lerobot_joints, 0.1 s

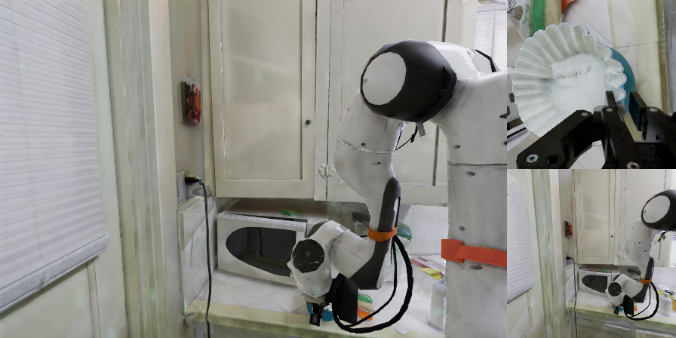R joints 12 4 -20 -155 -108 153 60, 411 -113 56, 36 -52 -78, -44 64 -63, 17. Camera -78 423 561, 85 -52 -11, -52 -85 0
{"j1.pos": 11.7, "j2.pos": 3.7, "j3.pos": -20.2, "j4.pos": -155.3, "j5.pos": -107.8, "j6.pos": 152.6, "j7.pos": 59.8, "grip.pos": 20}

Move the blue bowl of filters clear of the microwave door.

{"j1.pos": 11.3, "j2.pos": 5.9, "j3.pos": -20.4, "j4.pos": -154.5, "j5.pos": -111.9, "j6.pos": 153.2, "j7.pos": 63.5, "grip.pos": 0}
